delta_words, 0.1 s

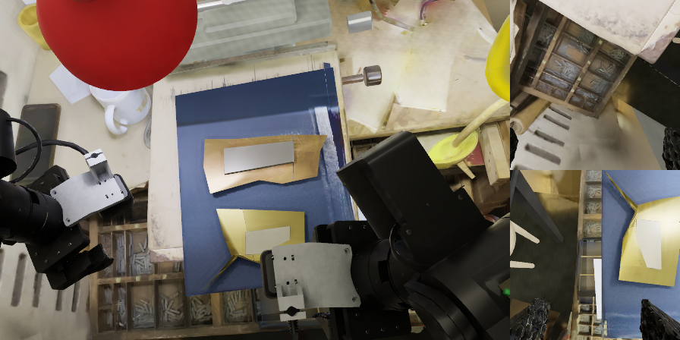R -3 480 49, -52 85 1, -8 -6 99, 59. L -306 532 125, 8 100 5, 54 0 -84, 93. Camera 710, -14 92 35, 99 15 0

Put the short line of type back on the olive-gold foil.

R right 31 down 1 near 39 tipnear 3 tipright 1 open 1 L right 0 open 1
